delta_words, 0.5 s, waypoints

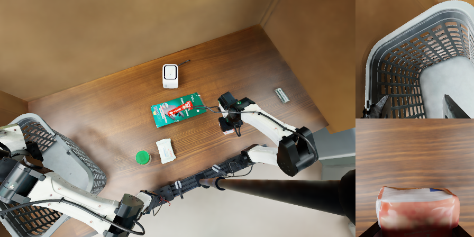R 255 873 247, 3 100 -3, 96 -2 29, 52. L -513 555 74, -72 61 33, 68 53 50, 45. Camera 936, 0 95 32, 100 0 0

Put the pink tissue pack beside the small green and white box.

R right 181 up 5 away 105 ccw 7 tipleft 1 close 40 L right 0 tipaway 0 open 1
